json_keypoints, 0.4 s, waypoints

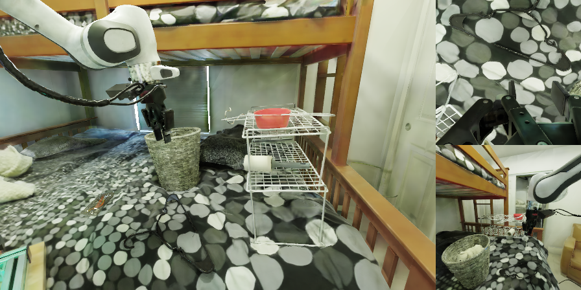R 468 125 337, 15 -2 -99, -17 98 -4, 45. Camera 226 -487 511, 57 77 -30, 80 -60 -1
{"arm": {"points": [450.1, 126.5, 456.1, 473.5, 92.4, 338.8, 462.4, 156.8, 336.1]}}

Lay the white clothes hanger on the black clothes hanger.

{"arm": {"points": [585.7, 85.3, 588.0, 618.1, 61.0, 470.4, 586.4, 117.6, 467.9]}}
